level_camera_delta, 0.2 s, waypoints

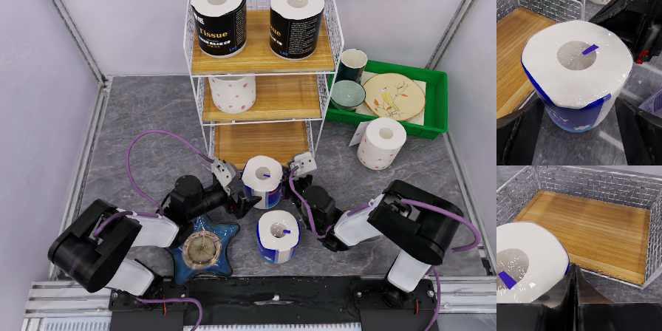R 64 851 465, -36 9 93, 93 2 36, 0. L -27 856 415, 84 17 52, 53 -4 -84, 76. Camera 956, -3 87 49, 100 3 0

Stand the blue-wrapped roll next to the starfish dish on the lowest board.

R495502496500497500500 L506483500507504496501
